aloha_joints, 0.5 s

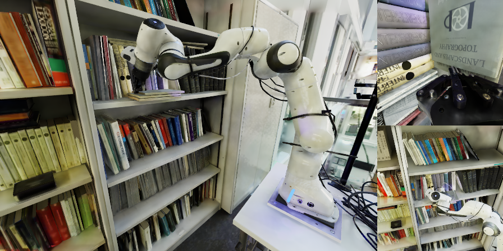R joints 11 23 34 -77 -52 120 -25, 688 395 479, 69 -10 -72, -71 8 -70, 0. Camera -45 784 567, 65 -69 -32, -72 -69 2
[0.194, 0.396, 0.592, -1.335, -0.901, 2.100, -0.438, 0.00]

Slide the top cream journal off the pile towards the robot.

[0.116, 0.312, 0.595, -1.460, -0.862, 2.204, -0.454, 0.00]
